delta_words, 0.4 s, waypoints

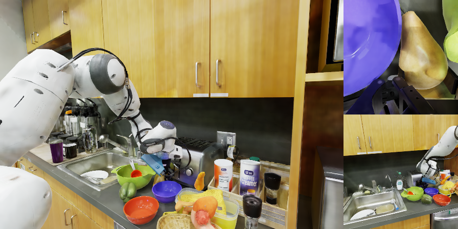R -61 439 910, -11 90 42, -69 -37 62, 57. Camera 482, 0 11 99, 100 2 0

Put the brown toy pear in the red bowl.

R left 2 up 2 near 4 tipaway 0 close 41
